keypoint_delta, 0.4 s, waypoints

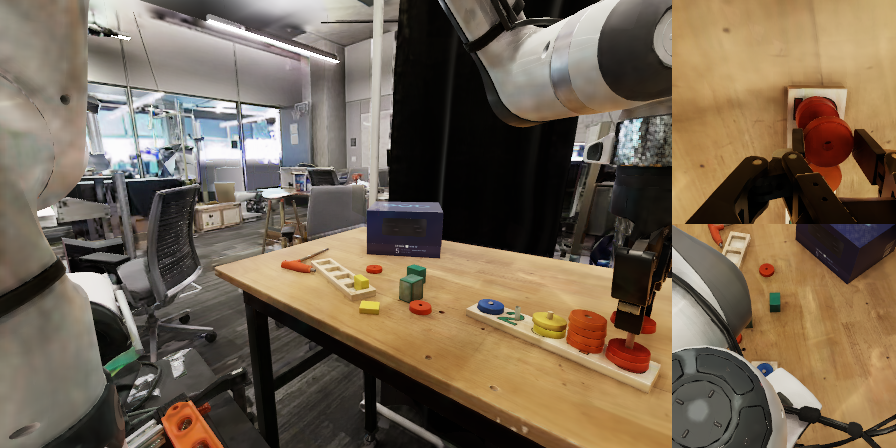R 337 181 319, 0 100 0, -81 0 -59, 36. Camera 254, 0 21 98, 100 2 0

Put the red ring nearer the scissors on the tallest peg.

R504511500470499479528499521
